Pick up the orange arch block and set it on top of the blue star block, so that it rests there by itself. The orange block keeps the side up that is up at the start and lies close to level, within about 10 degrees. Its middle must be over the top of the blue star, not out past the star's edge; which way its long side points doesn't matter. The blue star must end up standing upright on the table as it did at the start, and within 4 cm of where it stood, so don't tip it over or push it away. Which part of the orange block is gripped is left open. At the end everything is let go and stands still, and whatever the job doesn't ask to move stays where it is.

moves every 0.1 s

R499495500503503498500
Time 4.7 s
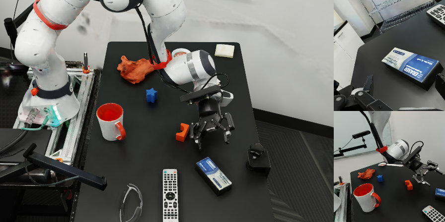C546 R537757456507528404413549508088e465638513

R499489501506507496500
R496480504512513491500
R494471506517519487500
R490466511520521484500
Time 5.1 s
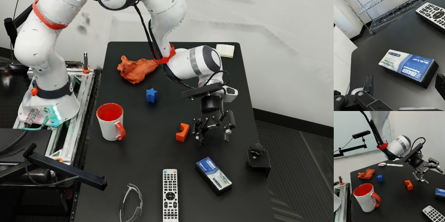C546 R536754457497537407419553524088e463635512

R487465513522523483500
R483469517522523483500
R479474520522523483500
R475481524522523483500
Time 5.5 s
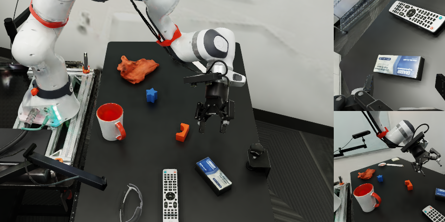C546 R534746461485555418434557550088e456627509

R472485526521523482500
R469489528521523482500
R468490529520523482500
R467493529520523482500
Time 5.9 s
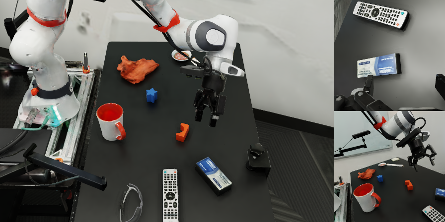C546 R527743469478576439462551577088e446619507

R467494529520524482500
R468496528520524482500
R469498527520524482500
R471500525520524483500
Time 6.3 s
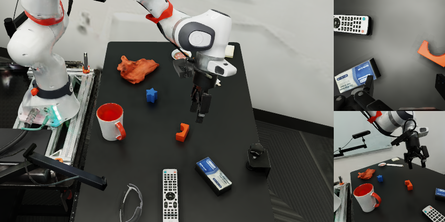C546 R521744477480590462489536593088e437613506

R472502524519525483500
R476504521519525483500
R479506518519525483500
R483506513517522484500
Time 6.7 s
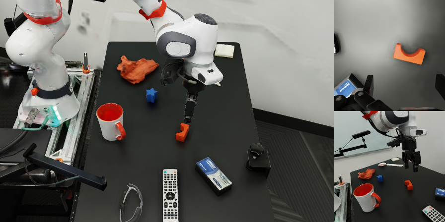C546 R516747483488598486518516597088e430610505

R486505509514519486500
R489502506510513489500
R492499504508509492500
R494496503505505495500
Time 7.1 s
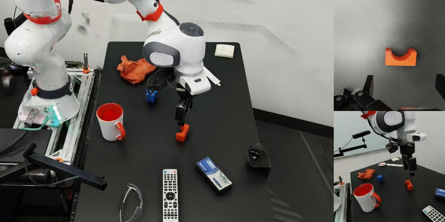C546 R514750485496600499533503594088e427609505

R495494503502503496500
R496493502501501497500
R496493503
R496493503
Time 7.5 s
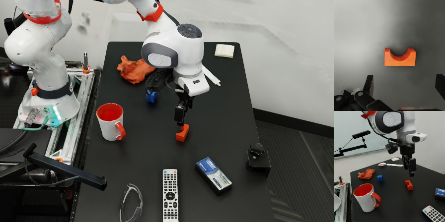C546 R514750485498600500535501594088e426609505

R496493502
R496494501
R496495500
R498498500
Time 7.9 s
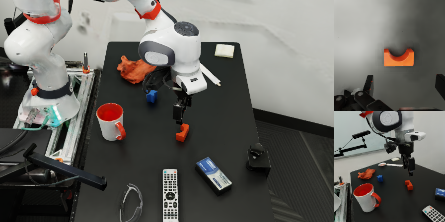C546 R513748485499600500535500594088e424608506

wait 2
R502502500
R502502500
R502502500
R502502500
R502502500
R502502500
R502502500
R502502500
R502502500
R502502500
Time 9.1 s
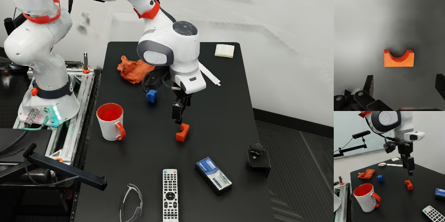C546 R512748485500600500535500594088e424608506

R502501500
R502500500
R502500499
R502499499
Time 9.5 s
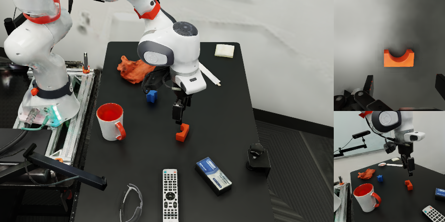C546 R512749485500600500535500594088e424608506

hold
hold
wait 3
R499510500
R500519501
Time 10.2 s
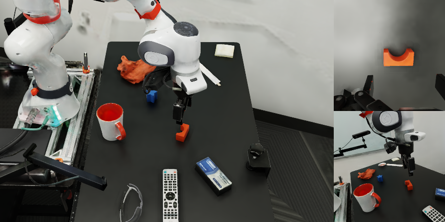C546 R513749485500600500535500594088e425608505

R500532501
R500539500
R500540499
R499533497
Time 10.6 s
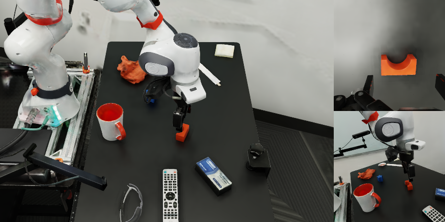C546 R513759486499600502535498594088e431611502

R500526497
R502519498497501500500
R502514498497501500500
R502512499497501500500
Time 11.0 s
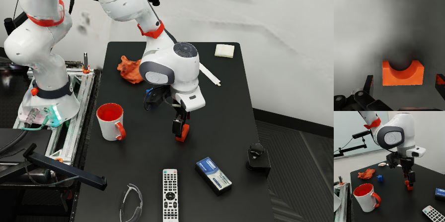C546 R512766486499600503534498594088e436614499

R502511499497501500500
R502509499497501499500
R502509499497501499500
R501509499497501500500
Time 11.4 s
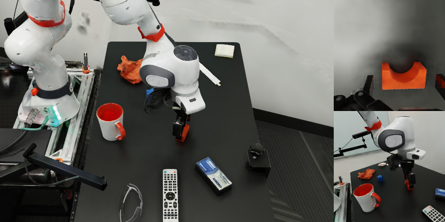C546 R513768486499600503535498594088e438616498

R501509499497501500500
R501506499497501500500
R501504499497501499500
R501502499497501499500
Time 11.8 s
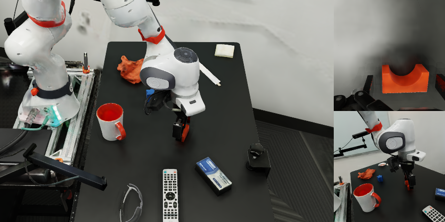C546 R513770486499600503535498594088e440617498

R501501499497501499500
hold
hold
hold
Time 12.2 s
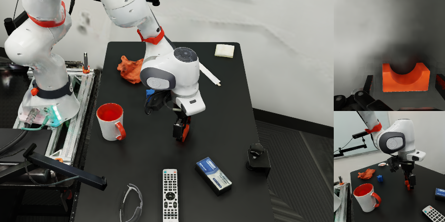C546 R513770485500600501535499594088e440617498

hold
hold
R498500500
R498500499
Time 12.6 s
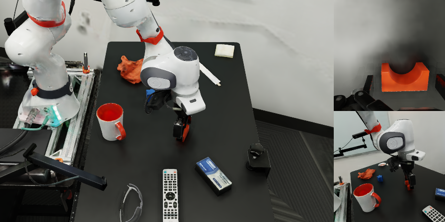C546 R513770486500600500536500593088e440617498

R498499500
R498499500
R498499500500500500460
R498499500500500500460
R498499500500500500460
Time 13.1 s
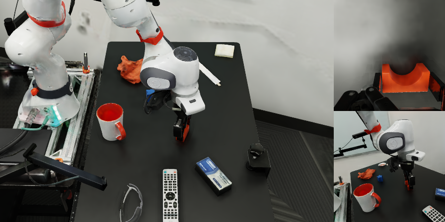C546 R513771486500600500536500593065e440617498

R499499500500500500460
R499499500500500500460
R499499500500500500460
R499499500500500500460
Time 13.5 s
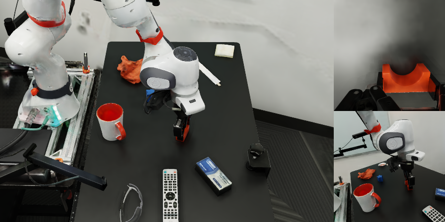C546 R513771486500600500536500593061e440617498

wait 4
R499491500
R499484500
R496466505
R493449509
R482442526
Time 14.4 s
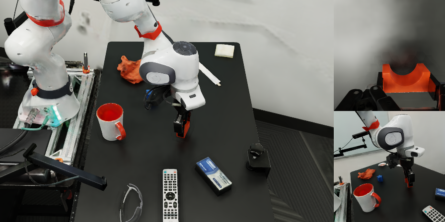C546 R513764486501600499536501593056e435614501

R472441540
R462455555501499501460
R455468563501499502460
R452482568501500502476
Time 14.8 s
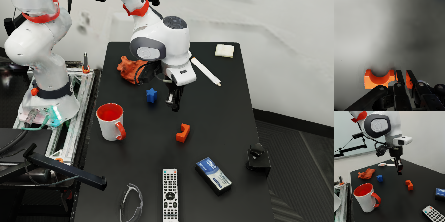C546 R505752500500600499535501594006e421607510

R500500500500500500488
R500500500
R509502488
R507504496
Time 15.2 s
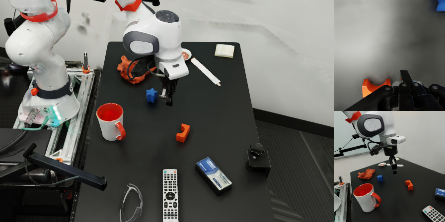C546 R501751502501600497536502593000e416605513

R508503502
R508503503
R508503503
R512503498501498501540
R515503493502498501540
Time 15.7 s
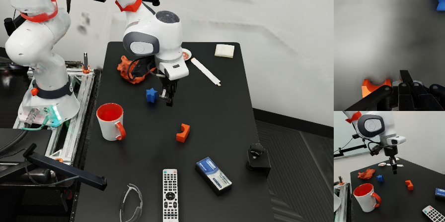C546 R501751502501600498536502593008e417605513

R521503484502498501540
R525504474502499501540
R528506468502499502540
R528509466502499502540
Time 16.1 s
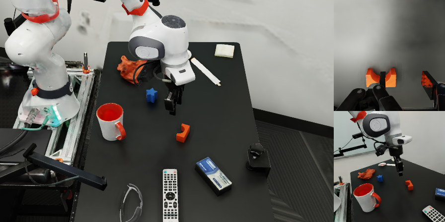C546 R507752496502600499536501593062e421607509

R527516469502499503533
R525521472503499503519
R520529479503499503507
R516533484502499503500
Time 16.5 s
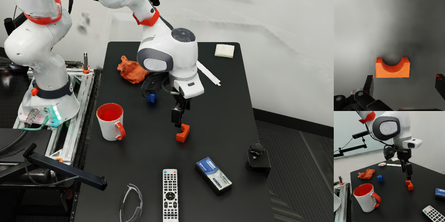C546 R512756489500600500536500593088e428610504

R513527490
R510525495
R509522497
R508519498
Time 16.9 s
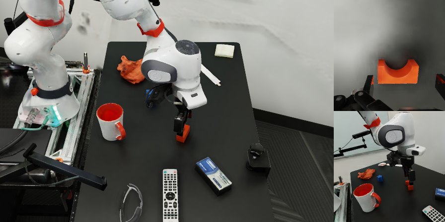C546 R514765487499600501535499594088e436614500

R507515498
R507513498
R507511499
R507510499
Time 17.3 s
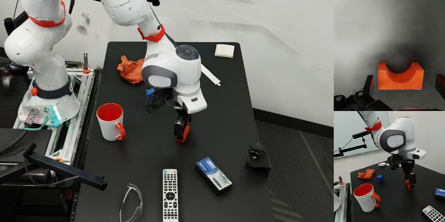C546 R514769486499600502534499594088e439616498

R506510500
R506508500
R506508500
R506508499
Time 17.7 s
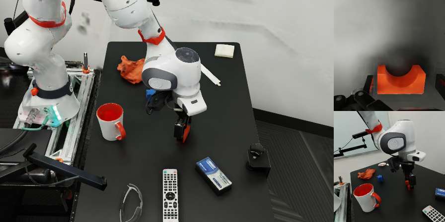C546 R514771486499600502534499594088e441617497

R506506499
R506504499
R506502499
R506501499
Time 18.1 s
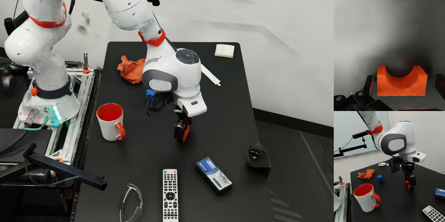C546 R514772486499600502535499594088e442618497

R505501499
R503501500
hold
hold
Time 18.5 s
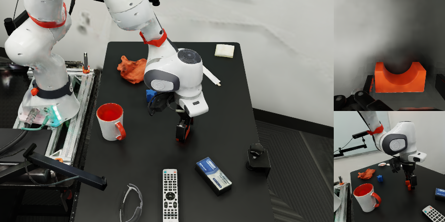C546 R516773486499600501536499593088e443619497

hold
hold
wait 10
R500498500500500500460
R500498500500500500460
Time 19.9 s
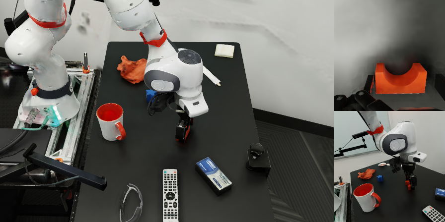C546 R515773486498600501536499593077e443619497

R500498500500500500460
R500499500500500500460
R499499500500500500460
R499499500500500500460
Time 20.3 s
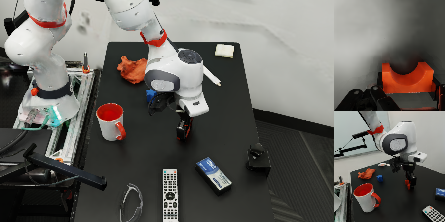C546 R515773486498600501536500593060e443619497

R500499500500500500460
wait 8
R499493500
R499486501
R497468505
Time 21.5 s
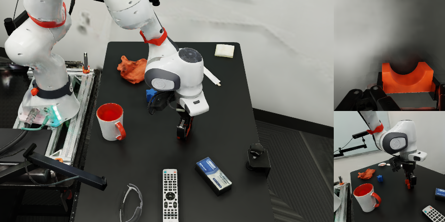C546 R516771486498600501535500594060e441617498

R494452509
R483447525
R471447539
R462462548
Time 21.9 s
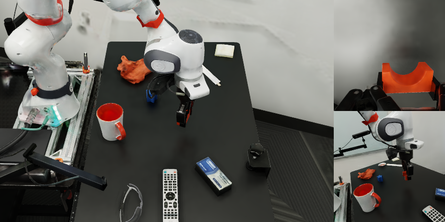C546 R514757492498600500535501594060e431611504

R459476549
R460487546
R471495533
R475498533502502498490
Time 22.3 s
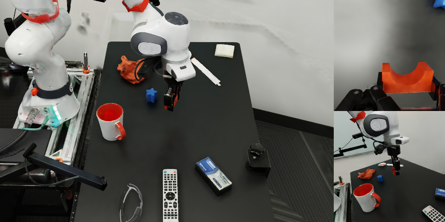C546 R503752504497600499534502594060e420606512

R476500535502502498490
R475500540502502497490
R481500533502502497490
R480500533502502496490
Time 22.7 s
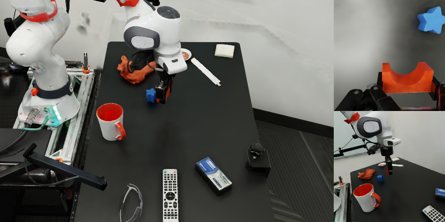C546 R496752514495600500534502594060e415605516

R480500534502502496490
R479502535501502496490
R483501530501502496490
R485502527501502496490
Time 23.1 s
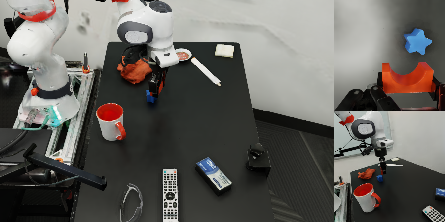C546 R490753522495600500534502594060e411604519

R488502522502502496490
R490503519502502496490
R492503517502502496490
R494502515502502496490
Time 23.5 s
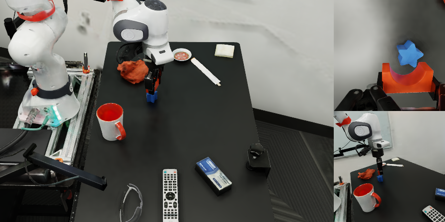C546 R487754527495600500534502594060e409604520

R495501514502502496490
R496501513502502496490
R497502512501502496490
R497502512501502496490
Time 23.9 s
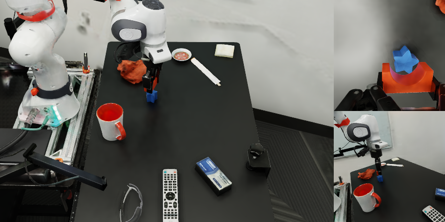C546 R485755530496600500534502594060e409604521

R498502510501502496490
R499502508502501496490
R500501506502501496490
R501500505502501497490
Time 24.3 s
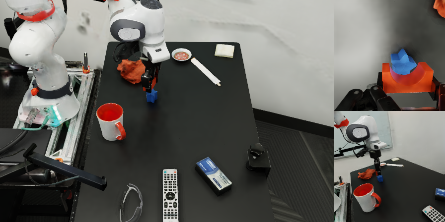C546 R484756531496600500534502594060e409604521

R502500504502501497490
R502499504502501497490
R502499504502501497490
R501500504501501497490
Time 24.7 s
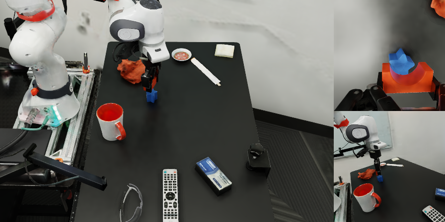C546 R485756532497600501536500593060e409604521

hold
hold
hold
R500498499
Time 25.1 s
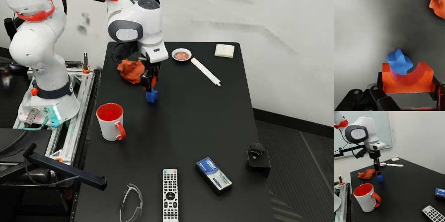C546 R485756532499600501536499593060e409604521

hold
hold
hold
hold
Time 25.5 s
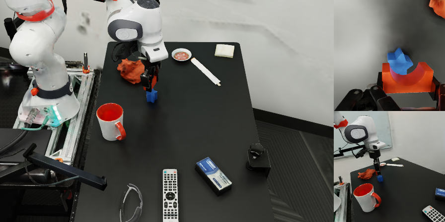C546 R485756532499600501536500593060e408604521

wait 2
R500504500
R500508500
R501512500
R502514500
R502517501
R503518501
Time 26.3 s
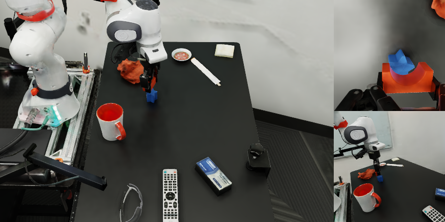C546 R484757532500600501535499594060e409604521

R503520500
R504517500
R504516501
R504514501
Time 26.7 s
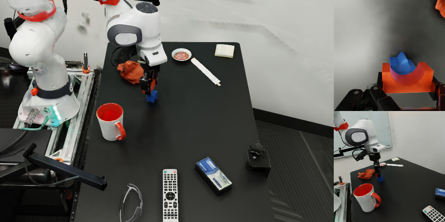C546 R484760532500600501534500594060e412605520

R505512501
R505510501
R505509501
R505508501
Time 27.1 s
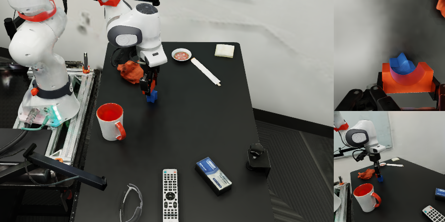C546 R484760532500600500535500594060e414605520

R505508501
R505508502
R505506502
R504503503
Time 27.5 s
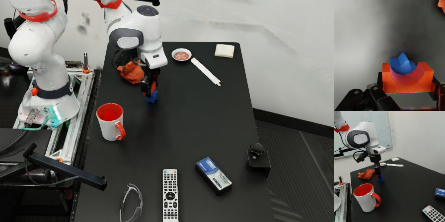C546 R484762532499600501536500593060e417605519

R503501502
hold
hold
R498499501
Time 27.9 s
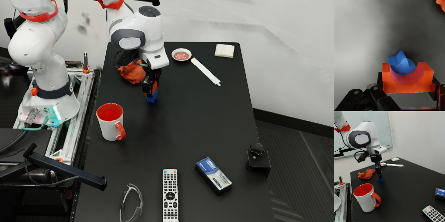C546 R485763532499600501536499593060e418606518

R498499501
R498499501
R498499500
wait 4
R498499499
R498499499
R498499499
R498499499
R498499499
R498499499
R498499499500500500528
R498499499500500500528
R498499499500500500528
